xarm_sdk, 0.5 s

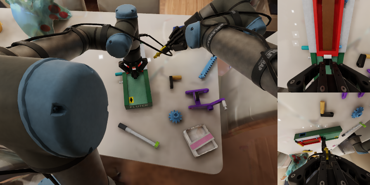R 576 24 207, -28 72 -64, -96 -21 18, 11. L 531 160 66, -15 -3 -99, 26 -97 -1, 17. Camera 84 12 758, 45 15 -88, 16 -98 -8
right.set_servo_cartesian([575.6, 23.7, 206.7, 164.0, 48.6, -90.0])
right.set_gripper_position(102)
left.set_servo_cartesian([530.8, 160.5, 65.5, -179.4, 8.9, 15.1])
left.set_gripper_position(161)

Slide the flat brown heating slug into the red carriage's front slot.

right.set_servo_cartesian([575.5, 23.5, 206.6, 164.0, 48.6, -90.0])
right.set_gripper_position(1)
left.set_servo_cartesian([532.1, 160.7, 65.6, -179.4, 8.9, 15.1])
left.set_gripper_position(345)
